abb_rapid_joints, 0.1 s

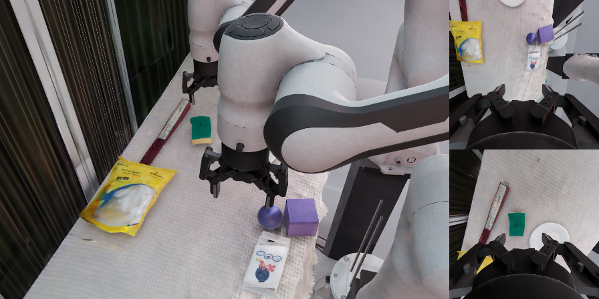R joints 4 10 2 -131 -1 141 29, 527 -202 136, 0 0 -100, -93 -37 0, 85. L joints 1 -41 0 -154 1 114 45, 330 256 310, 1 2 -100, -100 1 -1, 85. Camera 247 693 883, 18 -68 -71, -97 -25 0
T_ROB_R: MoveAbsJ [3.5,10.3,1.8,-131.1,-0.5,141.4,28.8], vmax, fine, tool0;
T_ROB_R: g_MoveTo 84.9;
T_ROB_L: MoveAbsJ [0.6,-41.3,-0.2,-154.1,1.1,113.6,45.2], vmax, fine, tool0;
T_ROB_L: g_MoveTo 84.9;

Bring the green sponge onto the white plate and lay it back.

T_ROB_R: MoveAbsJ [3.8,13.7,1.8,-129.4,-0.9,143.0,29.1], vmax, fine, tool0;
